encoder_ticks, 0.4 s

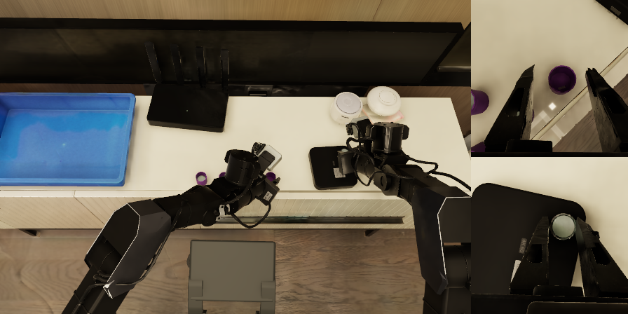R joints 1 118 -96 0 9 -10, 574 -285 38, 63 19 -76, 29 -96 0, 21. L joints -50 137 -118 -3 14 16, 501 -86 54, 59 -51 -63, -65 -76 0, 41. Camera 150 1 854, 44 0 -90, 3 -100 2
2063,3386,955,2046,2148,1932,21,1484,3605,708,2016,2207,2232,41

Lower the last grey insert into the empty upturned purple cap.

2063,3386,955,2046,2148,1932,13,1474,3592,694,2043,2214,2225,42
